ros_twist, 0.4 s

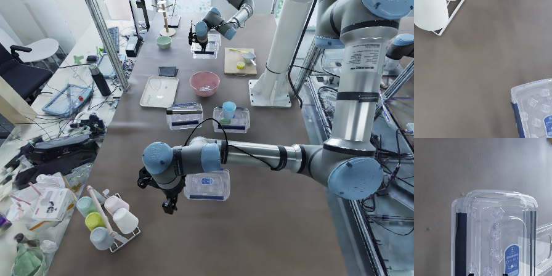R 457 -389 104, -2 -61 -79, -2 -79 61, 32. L 486 843 251, -6 -3 -100, -23 -97 5, 88. Camera 368 1123 1015, 3 -59 -81, -100 -4 0

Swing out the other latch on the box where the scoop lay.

right_twist: {linear: {x: 0.001, y: 0.018, z: -0.011}, angular: {x: 0.00, y: 0.00, z: 0.00}}
right_gripper: {position: 0.032}
left_twist: {linear: {x: 0.000, y: 0.000, z: 0.000}, angular: {x: 0.00, y: 0.00, z: 0.00}}
left_gripper: {position: 0.088}
